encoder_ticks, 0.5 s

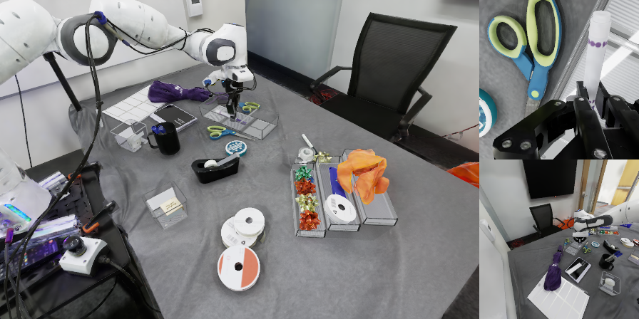R joints 12 71 -13 -50 9 110 49, 739 49 36, -16 -9 -98, 73 66 -18, 14. Camera 268 -724 632, 39 62 -68, 82 -57 -6
2181,2859,1896,1484,2151,3305,2606,14

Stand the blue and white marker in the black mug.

2184,2846,1897,1469,2151,3306,2605,0
